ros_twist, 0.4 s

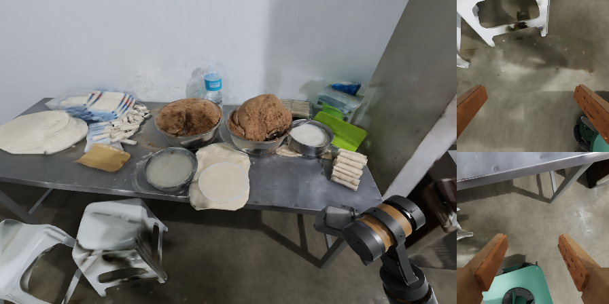R 527 -286 144, 34 -10 -94, -31 -95 -1, 42. L 369 419 -216, 39 0 -92, 0 -100 0, 72. Base. Camera 269 -1 690, 72 0 -70, -1 -100 0

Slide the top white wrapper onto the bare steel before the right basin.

right_twist: {linear: {x: 0.000, y: 0.000, z: 0.000}, angular: {x: 0.00, y: 0.00, z: 0.00}}
right_gripper: {position: 0.040}
left_twist: {linear: {x: 0.000, y: 0.000, z: 0.000}, angular: {x: 0.00, y: 0.00, z: 0.00}}
left_gripper: {position: 0.072}
cmd_vel: {linear: {x: 0.048, y: -0.004}, angular: {z: 0.088}}
